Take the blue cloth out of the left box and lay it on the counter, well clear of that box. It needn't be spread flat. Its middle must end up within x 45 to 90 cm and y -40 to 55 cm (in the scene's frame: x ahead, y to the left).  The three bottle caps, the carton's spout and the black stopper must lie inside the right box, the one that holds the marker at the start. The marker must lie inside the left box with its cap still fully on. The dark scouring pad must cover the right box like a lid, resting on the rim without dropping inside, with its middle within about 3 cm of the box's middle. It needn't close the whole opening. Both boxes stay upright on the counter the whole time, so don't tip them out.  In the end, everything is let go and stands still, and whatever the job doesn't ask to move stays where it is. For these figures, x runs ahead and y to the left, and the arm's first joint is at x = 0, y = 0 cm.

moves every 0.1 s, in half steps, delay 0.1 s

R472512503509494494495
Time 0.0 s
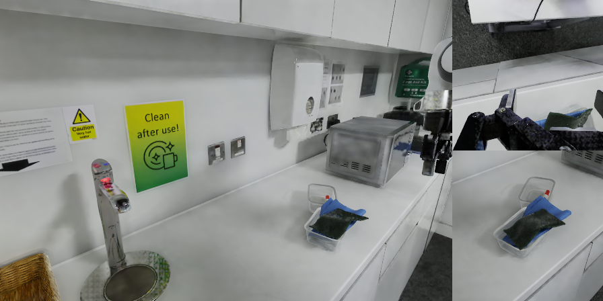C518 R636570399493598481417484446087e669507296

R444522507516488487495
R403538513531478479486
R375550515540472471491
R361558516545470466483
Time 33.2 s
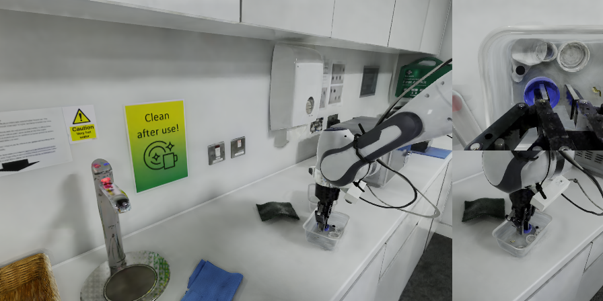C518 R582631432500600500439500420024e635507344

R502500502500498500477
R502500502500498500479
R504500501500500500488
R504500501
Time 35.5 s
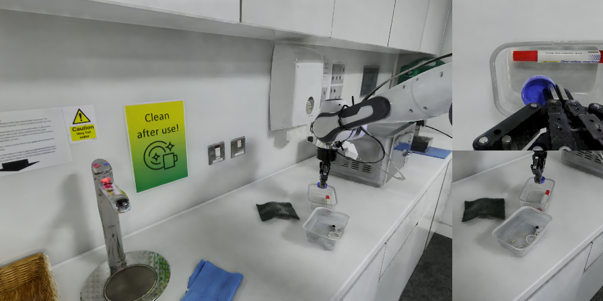C518 R597616478500600502467502406004e634520367

R491598532
R493568528500498502514
R493540521500498502512
R495512519500498502511
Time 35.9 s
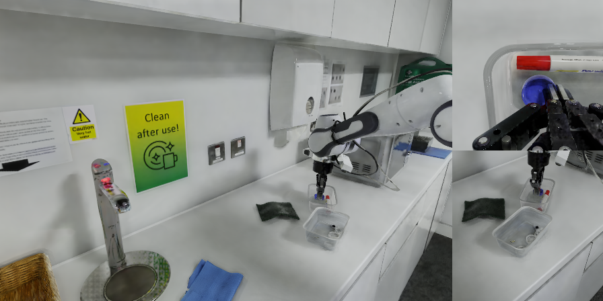C518 R597630480501600499469500405010e632526373

R495498517
R496496515
R498498511
R497502509
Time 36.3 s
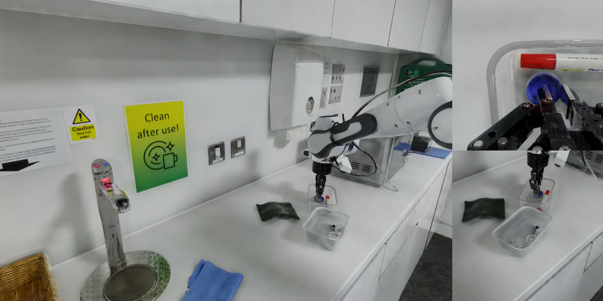C518 R596630482501600500469500405016e632527374

R499504504
R500504502
hold
hold
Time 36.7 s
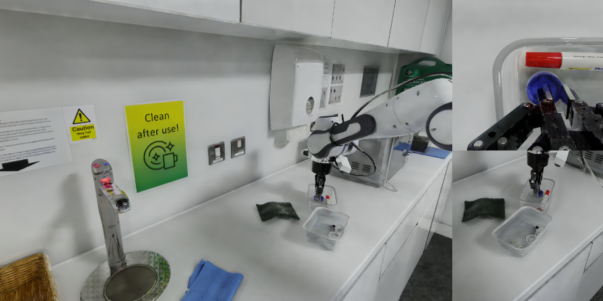C518 R596631483500600500469501405016e632528375

R497496494
R497496494
R499498494
R501498496
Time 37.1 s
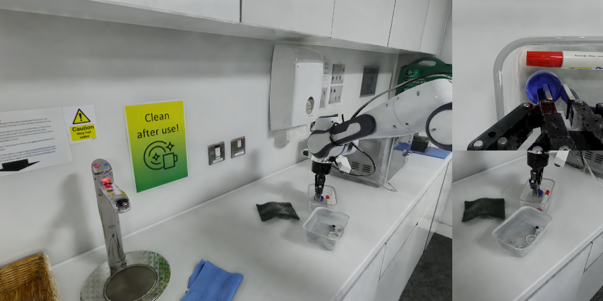C518 R596631483500600500470500405016e632528375

R501498496
hold
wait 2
R499462496
R499426492
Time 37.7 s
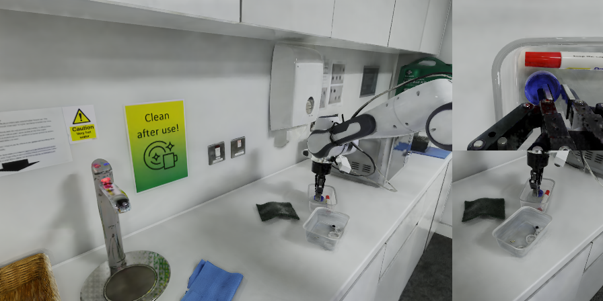C518 R596631483500600499470500405016e632528375

R495382472
R492354451
R483380401502502498508
R478420358500504498508
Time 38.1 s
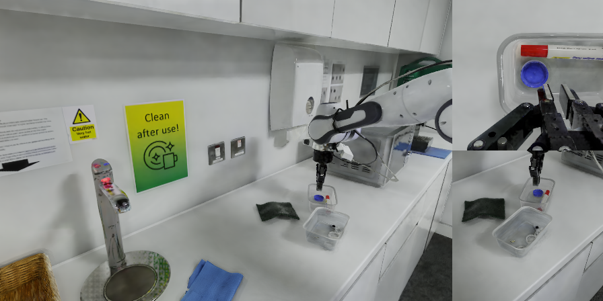C518 R595615480500600499470499404017e633523369

R476468322499506496512
R480496299499508494506
R485506294501508494511
R488508297505508495506
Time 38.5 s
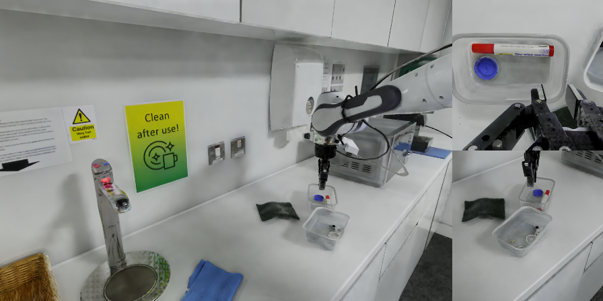C518 R589607458502600496470497405031e635512354

R492514311507508495511
R494520322508508497506
R500544368510508498506
R503566410510508500500
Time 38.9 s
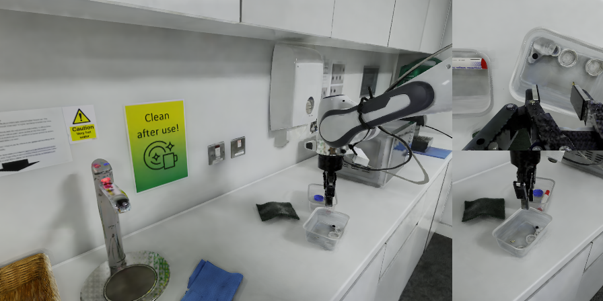C518 R585608431505600494469496405042e638505338

R506558452509508503500
R508542478507506503500
R507520493507506503500
R502508500509506503500
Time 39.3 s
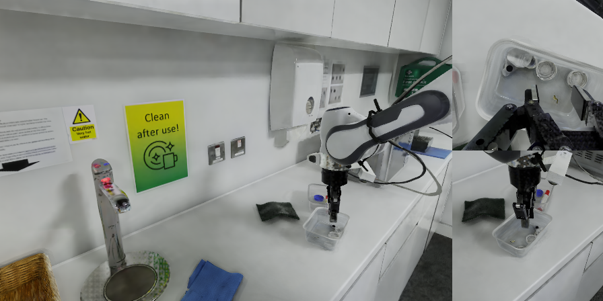C518 R586615423506600495468497405043e639504332

R502504502509506503500
R502504502509506503500
R504504497506504501500
R504502497
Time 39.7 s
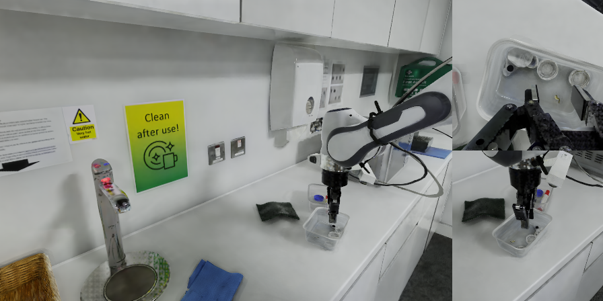C518 R586616423505600497467499406043e640503332

hold
hold
hold
hold
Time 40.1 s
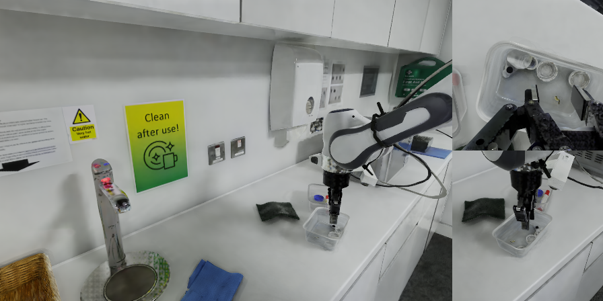C518 R586616423505600498466500406043e640503330

hold
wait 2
R500528500
R502554498
R502570498
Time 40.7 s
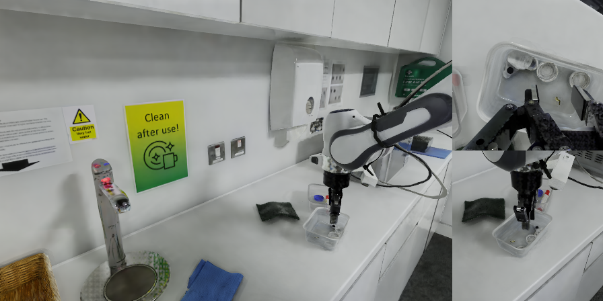C518 R586617423505600499466501406043e640503331

R500576500
R499572504
R495568507
R495546509
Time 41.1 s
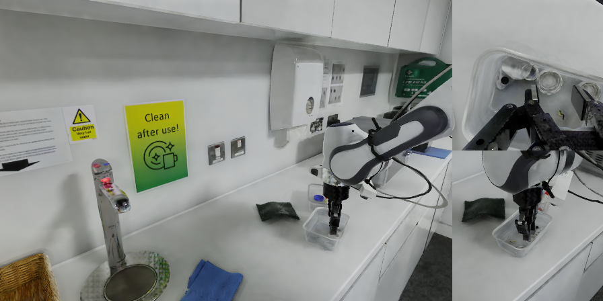C518 R587627422505600499466501406043e638504334

R495528507
R497514507
R497506505
R497504505
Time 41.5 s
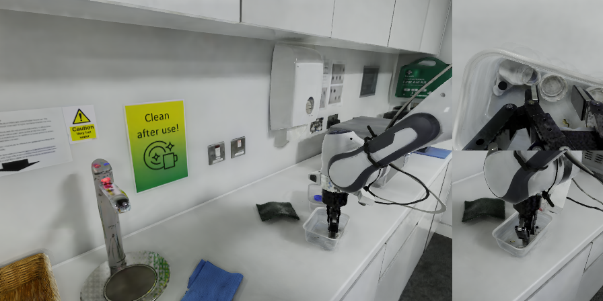C518 R586631422505600498466500406043e637505337

R497504505
R499504504
R499502504
R499500504
R497498505
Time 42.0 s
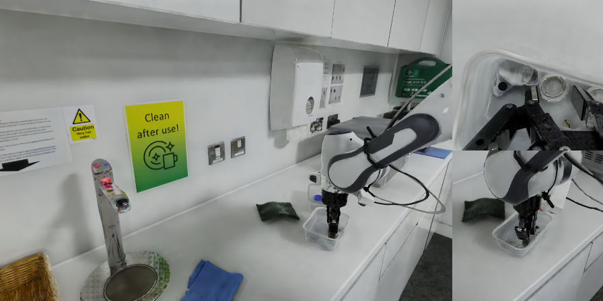C518 R586632422505600498466500406043e637505338

R497498505
hold
hold
hold
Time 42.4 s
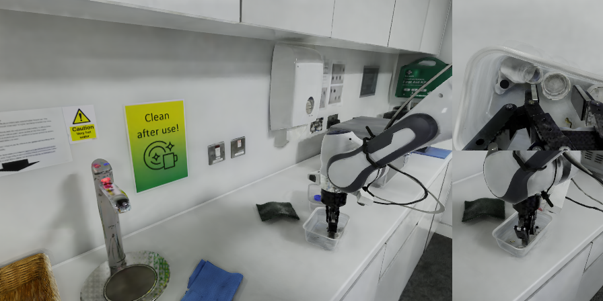C518 R586632423505600499466500406043e637505338

hold
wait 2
R502500498500500500460
R502500498500500500460
R502500498500500500460
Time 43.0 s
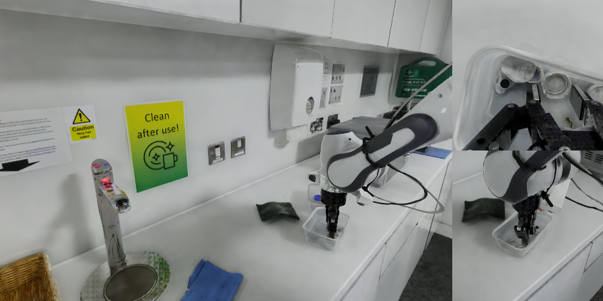C518 R586632423505600499466500406035e637505338

R502500498500500500470
R502500498500500500471
R502500498500500500471
R502500498500500500471
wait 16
R496466503
R493434507
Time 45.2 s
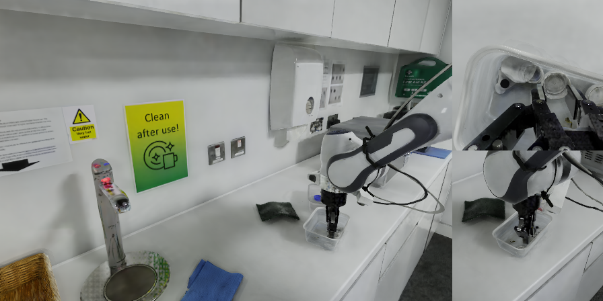C518 R586632423505600499466501406030e637505337

R488386522
R482350538
R490366583498494500490
R500396622496490503490
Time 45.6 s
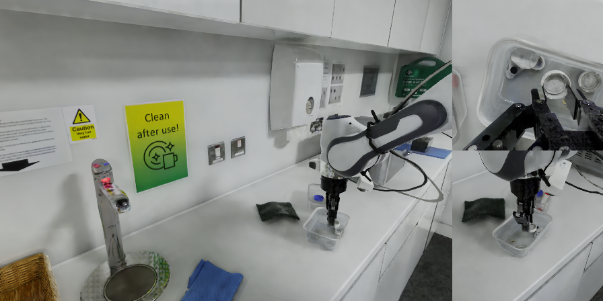C518 R585618426506600500466502406030e639504334

R514446656494486501490
R522484677494484499490
R519516685494482499490
R513530684494480499490
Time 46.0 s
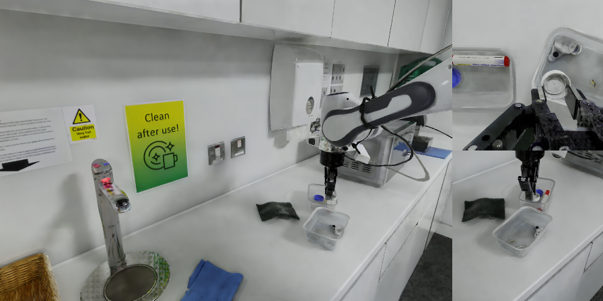C518 R589606444504600502470503405030e638506341

R503554650494482499490
R496570618494486499490
R489586577494490499490
R484592549496492499490
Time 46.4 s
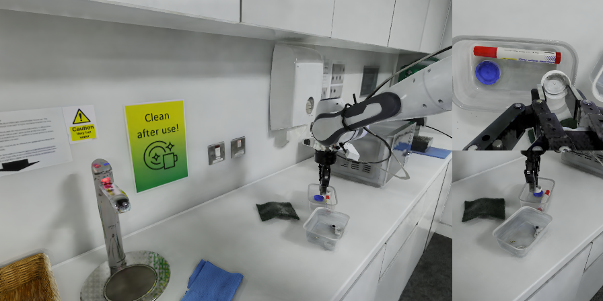C518 R592615464505600499475501403030e633514358

R482596538498494500490
R481596532500494502490
R482570527502494502514
R484544523502494502508
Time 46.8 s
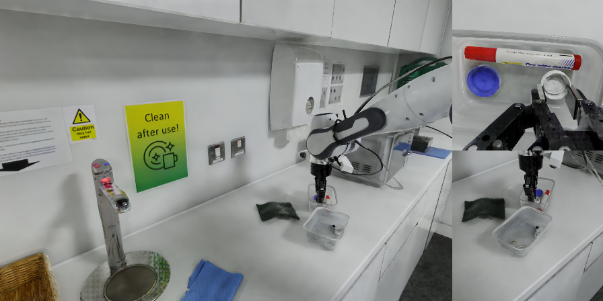C518 R591629466506600497476499403030e631519364

R487520520502494502508
R487506520502496502507
R489502520502496502500
R489502520502496502500
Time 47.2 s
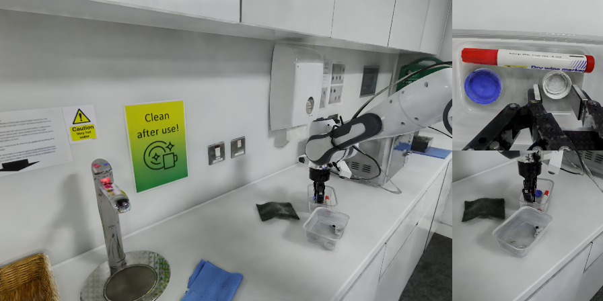C518 R591631466506600497476499403038e630520366

R489502520
R489504518
R492506515
R496508511
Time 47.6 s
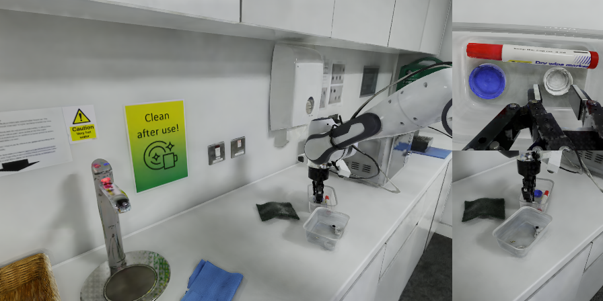C518 R590631468506600498477500403038e630521366

R497506507
hold
hold
R502496498
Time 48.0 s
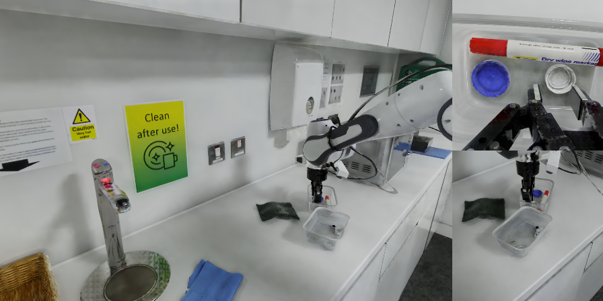C518 R589632469506600498478500403038e629522367

R501496496
R501498496
R501498496
R501498496
R501498496
R501498496
R501498496
R501498496
R501498496
R501498496
R501498496
R501498496
R501498496
R501500496
R501500496
R501500496
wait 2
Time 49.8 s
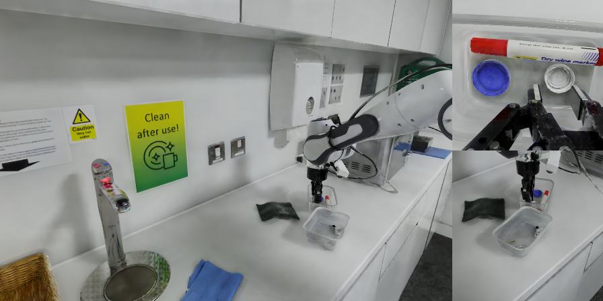C518 R589631468505600498478500403038e629522367

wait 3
R505468503
R509436507
R520410511498492500500
R527392518496484499500
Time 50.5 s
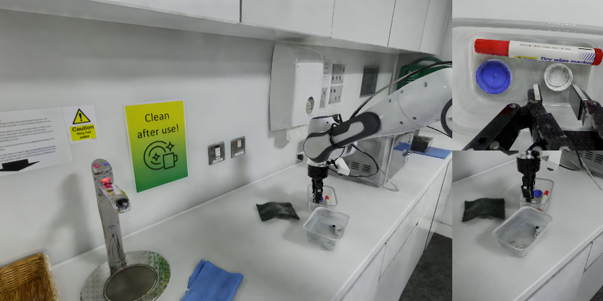C518 R590627469505600499478500402038e630521366

R525418518491462497500
R519452515487444496500
R513482514485432496500
R509500515483426495500
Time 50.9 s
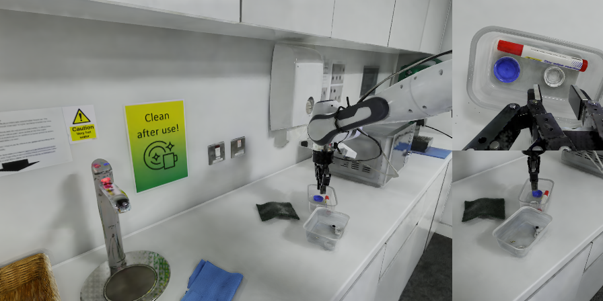C518 R594615469506600498497498400038e632518363

R510504521483422493500
R510506525483422493500
R511506527483422493495
R511506527483422493495
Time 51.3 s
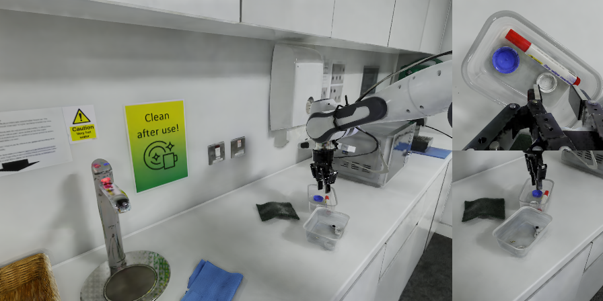C518 R596614469511599493535490407037e632520365

R511506529483422495495
R511506529483422495500
R513506528483422495500
R515506526483422495500
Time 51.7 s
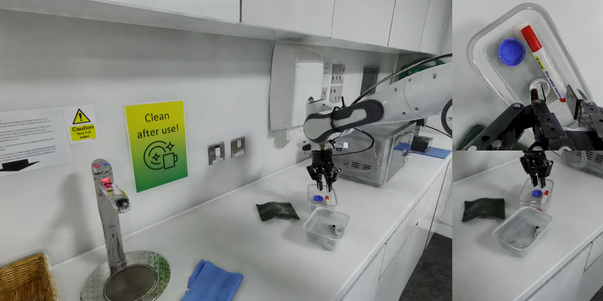C518 R598615470518598492571481433031e632522368

R515506526483422495500
R515506526483422493500
R510506523487444496500
R503504520491468497500
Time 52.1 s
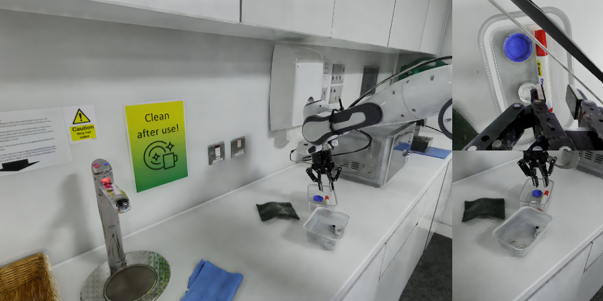C518 R600615471523597493589476462031e632523370

R501504518496486499500
R501502516496492499500
R501504516
R501504516
